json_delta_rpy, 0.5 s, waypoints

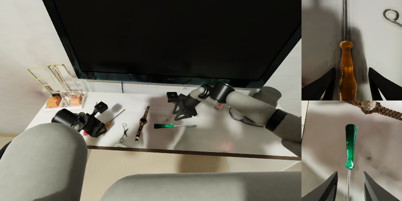R 488 -65 87, -3 50 -86, 100 6 -1, 35. L 468 286 21, 36 -31 -88, -62 -78 2, 46. Base. Camera 63 61 628, 70 -1 -72, -2 -100 0

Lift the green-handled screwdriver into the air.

{"right": {"rotation": {"roll": 0.0, "pitch": 0.1, "yaw": -0.1}, "grip": 0.40}, "left": {"position": {"x": 2.6, "y": 0.6, "z": -6.9}, "rotation": {"roll": 0.4, "pitch": -0.3, "yaw": 0.3}, "grip": 0.00}, "base": {"forward": -0.1, "left": 0.0, "turn_left": 0.0}}
